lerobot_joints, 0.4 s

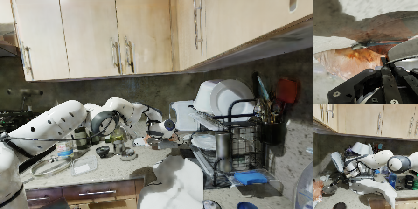R joints -4 62 13 -62 61 142 -97, 874 161 66, 47 68 -56, -79 61 8, 4. Camera 69 -657 499, 68 72 -13, 72 -69 -7
{"j1.pos": -4.3, "j2.pos": 61.9, "j3.pos": 12.9, "j4.pos": -62.4, "j5.pos": 60.8, "j6.pos": 142.0, "j7.pos": -96.8, "grip.pos": 5}

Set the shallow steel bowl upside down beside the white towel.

{"j1.pos": -10.0, "j2.pos": 44.6, "j3.pos": 16.0, "j4.pos": -84.0, "j5.pos": 69.2, "j6.pos": 139.3, "j7.pos": -87.7, "grip.pos": 0}
